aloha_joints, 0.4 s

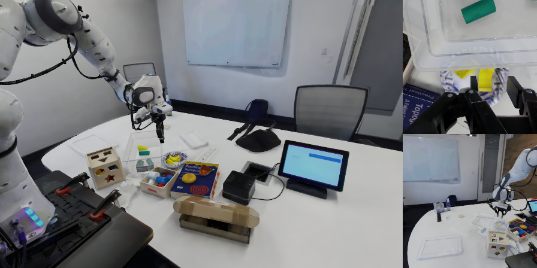R joints 24 44 -19 -109 23 150 40, 622 47 160, 3 -2 -100, 79 61 1, 40. Camera -60 -638 660, 75 48 -45, 52 -85 -4
[0.424, 0.764, -0.338, -1.895, 0.404, 2.622, 0.704, 0.46]

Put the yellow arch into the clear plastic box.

[0.377, 0.942, -0.346, -1.693, 0.402, 2.595, 0.748, 0.45]
